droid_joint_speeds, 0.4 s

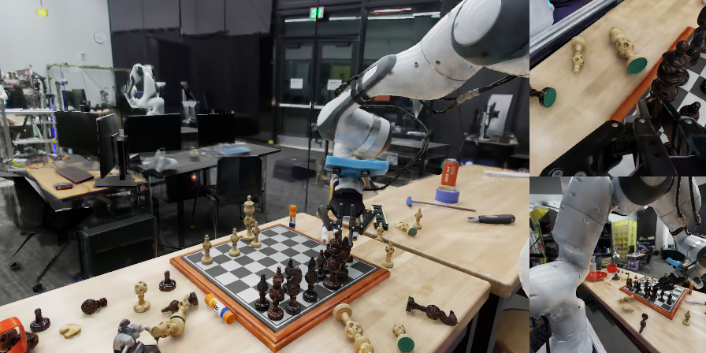R joints -43 26 17 -103 17 82 23, 429 -117 103, -47 65 -59, 81 59 1, 14. Camera 58 465 412, 72 -65 -24, -67 -74 3

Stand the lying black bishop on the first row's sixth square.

[0.00, 0.00, 0.00, 0.00, 0.00, 0.00, 0.00, 1.00]
